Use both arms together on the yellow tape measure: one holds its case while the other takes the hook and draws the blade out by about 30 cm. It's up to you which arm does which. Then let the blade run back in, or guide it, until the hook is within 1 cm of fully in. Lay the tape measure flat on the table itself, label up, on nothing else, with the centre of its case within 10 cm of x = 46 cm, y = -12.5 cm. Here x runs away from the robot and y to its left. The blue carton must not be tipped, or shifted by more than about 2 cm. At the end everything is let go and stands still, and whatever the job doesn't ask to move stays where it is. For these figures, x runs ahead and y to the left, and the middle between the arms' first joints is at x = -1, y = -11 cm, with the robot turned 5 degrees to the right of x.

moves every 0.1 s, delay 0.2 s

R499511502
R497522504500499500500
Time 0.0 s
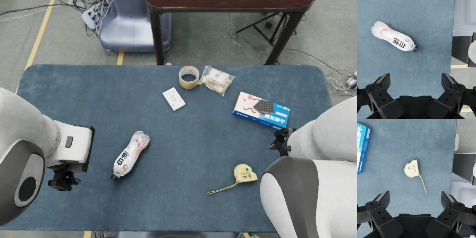C566 R563640277499600503497503400085e559557158 L438641278499600500497500400085e435558159

R496534507499497500500
R495536508499496500500
R497525507
R497525506500498500500
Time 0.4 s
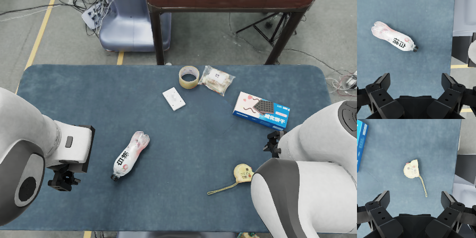C566 R562652279500600501501501400085e560555162 L438641278499600500497500400085e435558159

R496529506500497500500
R495534506499496500500
R496535507499496500500
R497532507500496500500
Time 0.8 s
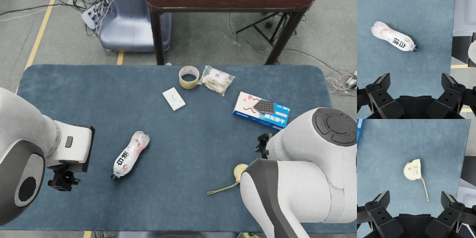C566 R560664281500600501505501400085e560552171 L438641278499600500497500400085e435558159

R497531506500496500500
R497533505500497500500
R497533506500497500500
R497533505500496500500
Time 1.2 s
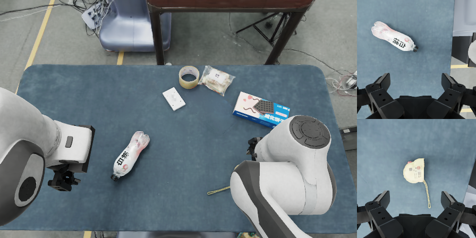C566 R559677283500600500510500400085e560550184 L438641278499600500497500400085e435558159

R498528504
R499520504
R499516503500499500500
R499514502
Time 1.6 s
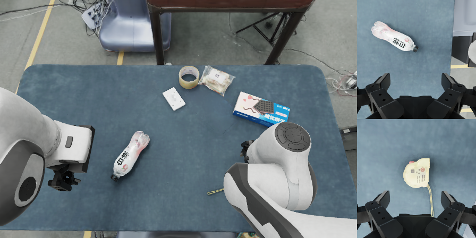C566 R558689285500600500514500401085e560550197 L438641278499600500497500400085e435558159

R499510502500498500500
R499508502
R499507501
R499508501
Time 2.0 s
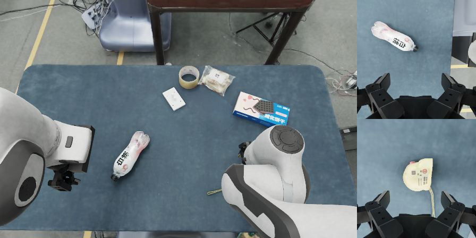C566 R558693285500600500516500401085e560550202 L438641278499600500497500400085e435558159

R500508501
R499508501
R499506501
R500503501
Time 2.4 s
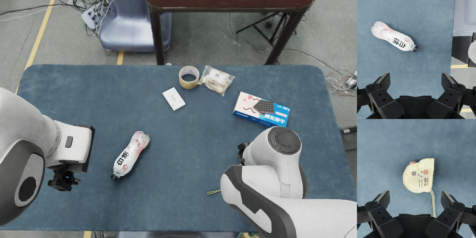C566 R558696285500600500516500401085e560550205 L438641278499600500497500400085e435558159

hold
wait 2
R505508500
R510517499
R510524499500501499500
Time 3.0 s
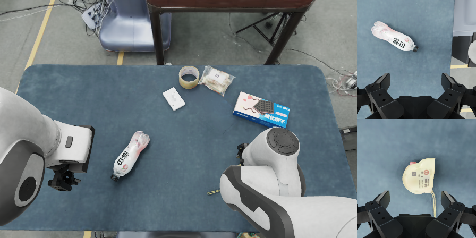C566 R558697285500600500515500401085e560551208 L438641278499600500497500400085e435558159

R506522499
R502516500
R502512500
R502508501
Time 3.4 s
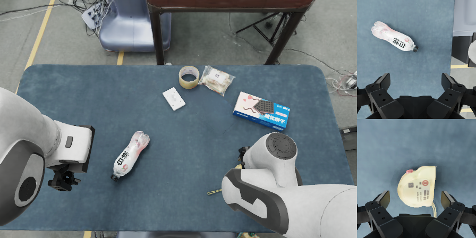C566 R561706284500600500515499401085e561553216 L438641278499600500497500400085e435558159

R501507501
R501507501
R501508500
R501508500
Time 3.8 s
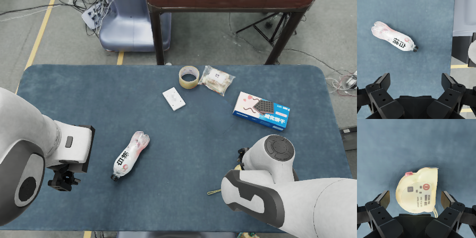C566 R561709285500600500514500401085e561554220 L438641278499600500497500400085e435558159

R501507501
R501507501
R501504501
hold
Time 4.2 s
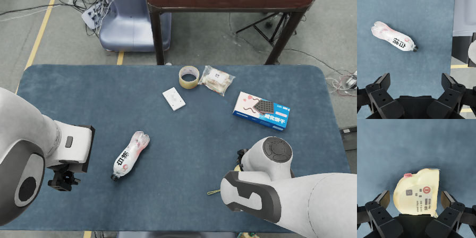C566 R561712284500600500514500401085e561556223 L438641278499600500497500400085e435558159

hold
hold
hold
R500500499500500500460
R500499499500500500460
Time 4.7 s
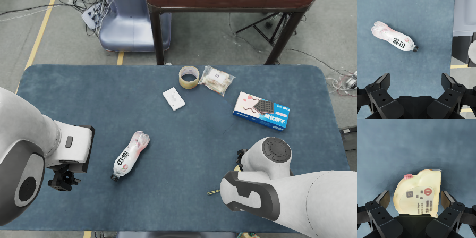C566 R561713285500600500515500401085e561556224 L438641278499600500497500400085e435558159

R500500499500500500460
R500500500500500500460
R500501500500500500460
R500501500500500500460
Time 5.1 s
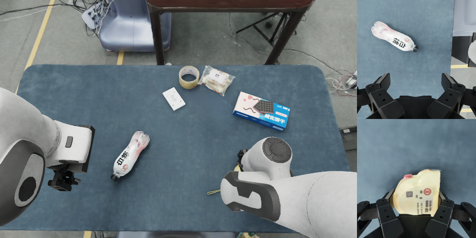C566 R561712285500600500515500401060e561556224 L438641278499600500497500400085e435558159

R500501500500500500460
R500501500500500500460
R500488500
R500476500
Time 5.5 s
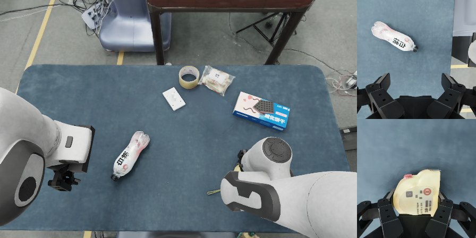C566 R561712285500600500515500401060e561555220 L438641278499600500497500400085e435558159

R500462500
R499460499
R499469499
R499470500499503501490
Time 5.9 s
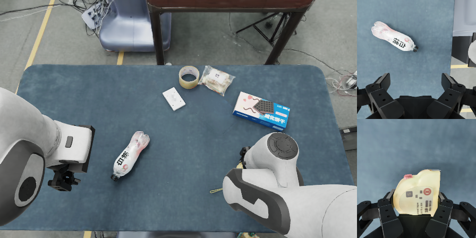C566 R562700285501600500515500401060e561552211 L438641278499600500497500400085e435558159

R499467500498505501490
R499462500497505500490
R497461501495510500490
R495464502493514500490
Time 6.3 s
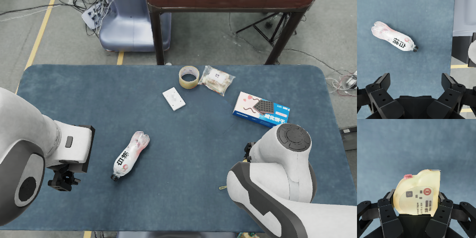C566 R562687285500600497509497400060e561550198 L438641278499600500497500400085e435558159

R496476504496509500490
R493478505496510501490
R489478505494514501490
R484472511492516502490
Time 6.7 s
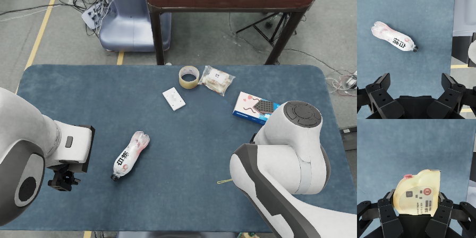C566 R560677285500600490491490401060e560549192 L438641278499600500497500400085e435558159

R481475516492516503490
R480487514492516503490
R479490516493516503490
R477491516493516504490
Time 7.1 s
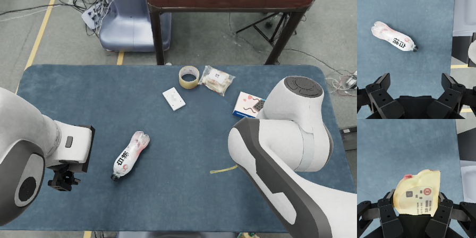C566 R553668291493597479465477409060e560550198 L438641278499600500497500400085e435558159

R478492515493515505490
R479496516493515505490
R478497516494516505490
R477498515494516506490
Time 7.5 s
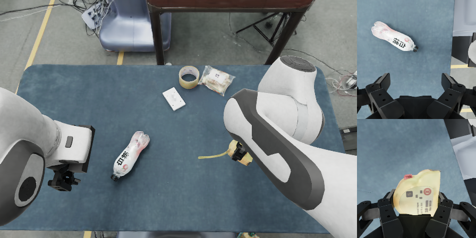C566 R546667296483595472448468421060e560551207 L438641278499600500497500400085e435558159

R478497515495516506490
R479497515495516506490
R479497515496516506490
R479497515496516507490 L506500511499501498460
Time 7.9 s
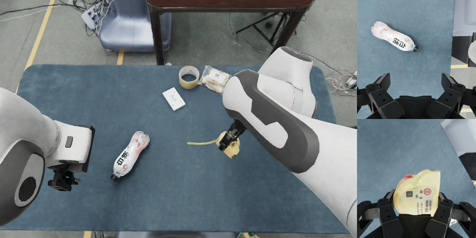C566 R536667303468590471432456441060e560553215 L438641278499600500497500400085e435558161

R478498516496516507490 L512500523499502495460
R481498515497515506490 L517501533498503492460
R482498513498513506490 L516501534497504490460
R485497510499510505490 L514500527498504491464
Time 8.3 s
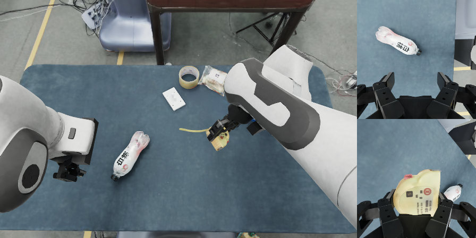C566 R529667309454585475424448461060e560554219 L442642287507600498493499400057e434554170

R484497510499510505490 L514499528498504491473
R484498512499512505490 L516500529498505489483
R483497511500511505490 L515500531497505488492
R483498511500511505490 L514500530496505488500
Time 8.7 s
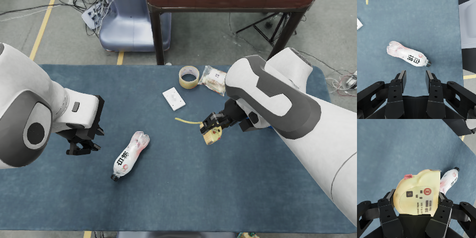C566 R524667313445582481422442475060e560555221 L449642299522598495486498401026e433551186

R481497513500513506490 L517498530496505487500
R484498511500511505490 L514499526497504489500
R484498511500511504490 L513501527497505489500
R481497513500512505490 L515499528497506488500
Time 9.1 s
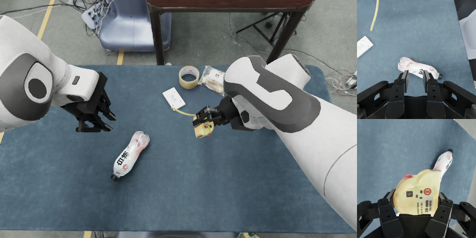C566 R519668317438578489423437487060e559555222 L454642310535593489480496402026e433550201

R482497512501510505490 L513498526497505489500
R483499512501510504490 L514502527497504490500
R482498514501512504490 L518502526498505488500
R480497514501512504490 L518502527498505489500
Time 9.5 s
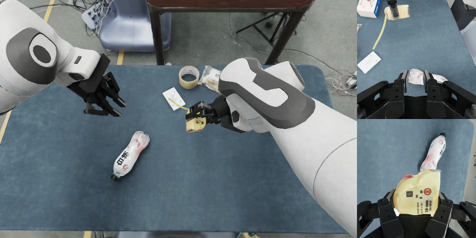C566 R512668322433574501426433502060e558556223 L461642321550585483472497404026e435553219

R480498513501511503490 L520509522497504490500
R481498515501511503490 L524513516497504490500
R480498516501511503490 L527516514498504490500
R486498510501507501490 L516511510499503494500
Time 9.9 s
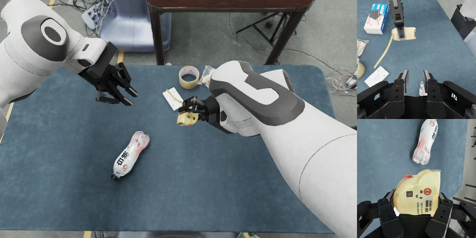C566 R505668328431572513430430514060e556556224 L470646330561576476465499406026e437557231

R487497510501506500490 L511509502499501497500
R487496510501507501490 L510509497499501498500
R484497512501506501490 L514514497500501497500
R486498509501505501490 L513514499
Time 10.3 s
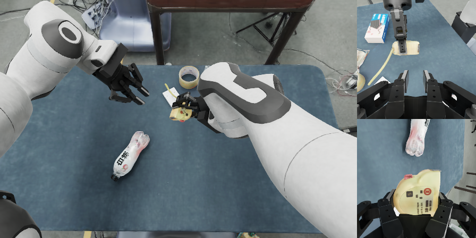C566 R500669332433571520432430521060e555557225 L476651330564572473462499407026e439560236

R491497508501504501490 L508508499500500499500
R492496506501503501490 L505505499
R491497505500502500490 L505505499
R491497507501503500490 L505507499
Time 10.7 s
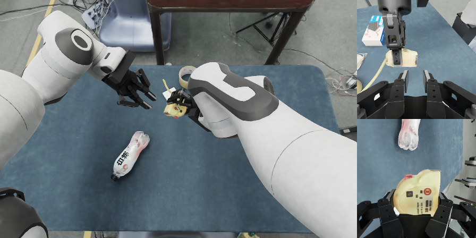C566 R497669334434571523433430524060e553558227 L479654330565571473462500408026e439561237

R492496506 L505506499
R492497505501502501490 L505506499
R492497506500502501490 L504506499
R494497504 L503504499
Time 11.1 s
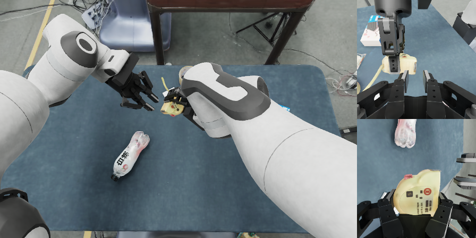C566 R495669336435571525433430526060e552558228 L481656329565571473462499408026e440561237

R496496502 L501502501
R498496500
R498496500
R498496500
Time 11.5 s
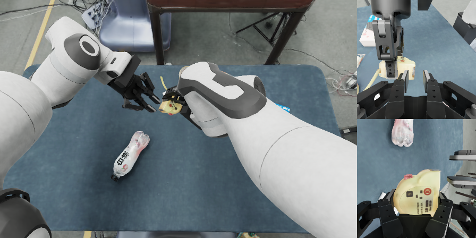C566 R494669337435571526434430527060e552559228 L482657329565571473462500407026e440561237

R498496500
R498497500
R499498500
hold
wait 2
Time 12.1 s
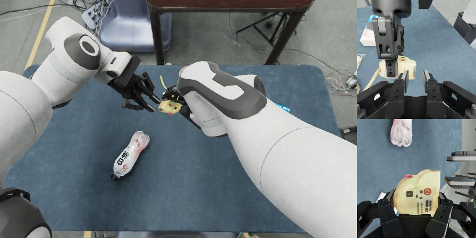C566 R493668337435571526434430527060e552558228 L482657329565571473462500407026e440561238

hold
L501502498
L501503496500499499500
L502505496
L503504497
L504502498
L505503498
L504504497
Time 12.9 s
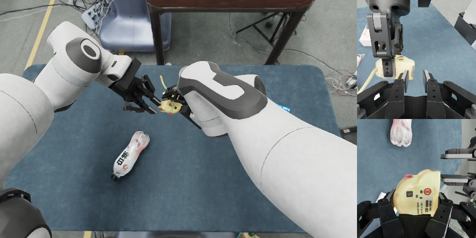C566 R493668337435571526434430526060e552558228 L483659328566570474463500407026e440561237

L504504498
L504504498
L504505497
L500500500
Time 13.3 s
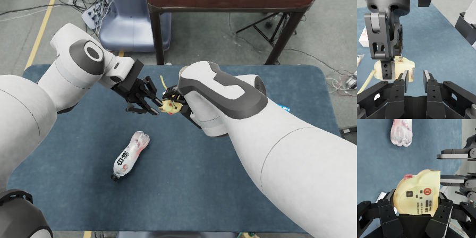C566 R494668337435571526434430526060e552558228 L484660328566570474463500407026e440561237

R498498501 L500500500
R498498500
L501502498
L501501497499500501475
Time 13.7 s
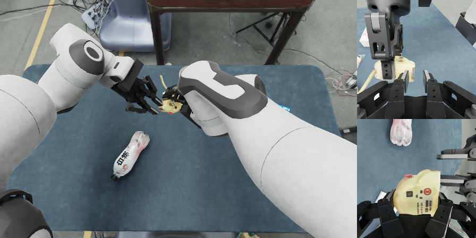C566 R493668337435571526434430526060e552558228 L484660328566570474463500407026e440561237

L500500497499501501475
L500500496499501501479
R501500503 L500501495499501500488
L500502497
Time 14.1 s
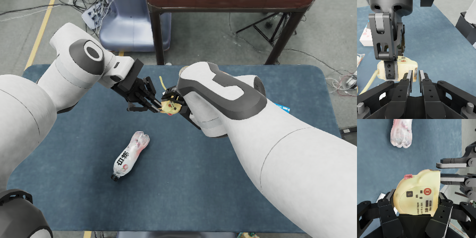C566 R493668336435571526434430526060e552558228 L484660328566571473463500407004e440561237

L500501497
L500501497
L501501497
L501501497
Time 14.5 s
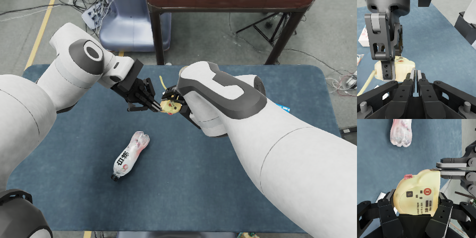C566 R493668337435571526434430526060e552558228 L483660327566571473463500407004e440560237

L501501498
L501501498
L501501498
L501501498
L497501490
L494502483
L489502471
L486502466
L490502474
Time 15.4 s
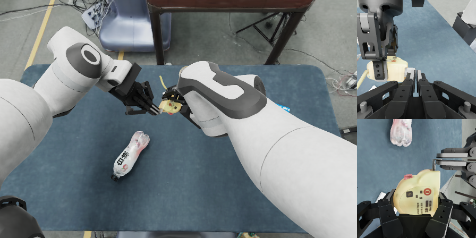C566 R493668337435571526434430526060e552558228 L481660322566570473463500407004e439559233

L490502475
L489503472
L486503466
L486502466
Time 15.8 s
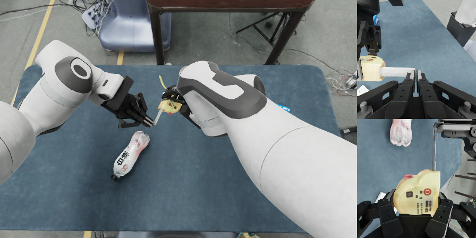C566 R493668337435571526434430526060e552558228 L476661309566570473462500407003e437554223

L486503468
L487503469
L486503468
L485503467
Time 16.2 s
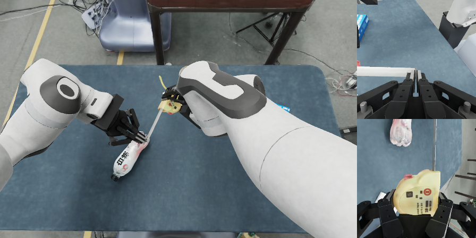C566 R493668337435571526434430526060e552559228 L471661298566570473463500407003e435552214

L485503468
L485503468
L485503468
L485503469
